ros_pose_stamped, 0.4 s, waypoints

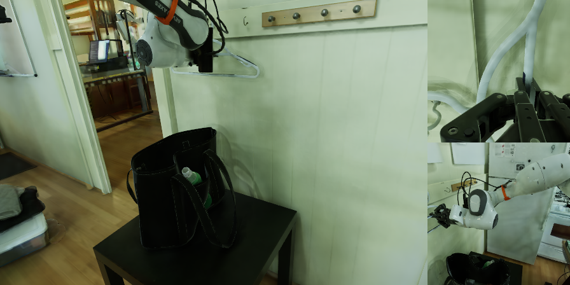R 918 170 132, 99 1 -10, -10 3 -99, 10. Camera 84 -424 197, 74 56 -38, 58 -81 -8
pose: {position: {x: 0.9184, y: 0.1705, z: 0.1318}, orientation: {x: -0.521, y: 0.530, z: -0.463, w: 0.483}}
gripper: {position: 0.0099}

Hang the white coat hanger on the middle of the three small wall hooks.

pose: {position: {x: 0.9241, y: 0.1691, z: 0.1081}, orientation: {x: -0.518, y: 0.532, z: -0.465, w: 0.482}}
gripper: {position: 0.0002}
